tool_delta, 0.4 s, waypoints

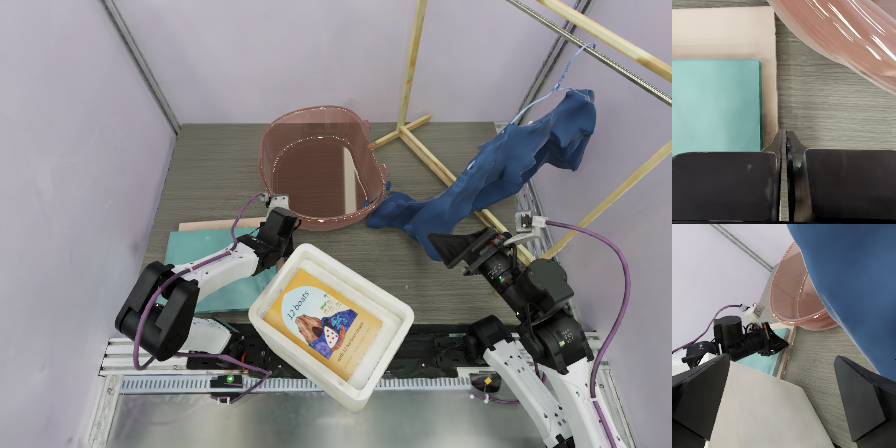R 205 652 336, -50 5 87, 62 72 31, 89. L -163 913 459, 0 74 67, 100 -2 2, 0. Camera 956, -2 87 49, 100 2 0

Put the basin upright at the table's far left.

R500500500 L479464498501491503500
